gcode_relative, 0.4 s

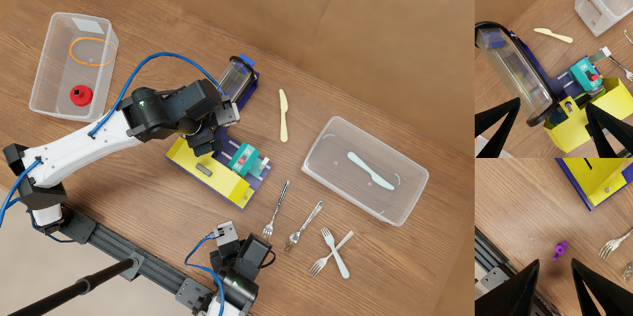R 160 -216 85, 9 23 -97, 75 -66 -8, 48. L 415 -29 210, 31 -25 -92, -68 -73 -3, 92. Camera 271 -180 959, 14 8 -99, 49 -87 0

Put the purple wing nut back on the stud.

T1 G91 G1 X9.6 Y3.3 Z-5.1 A-9.1 B4.6 C-9.9 S49.4
T2 G91 G1 X22.4 Y12.2 Z-3.8 A-2.3 B-0.7 C14.2 S93.2
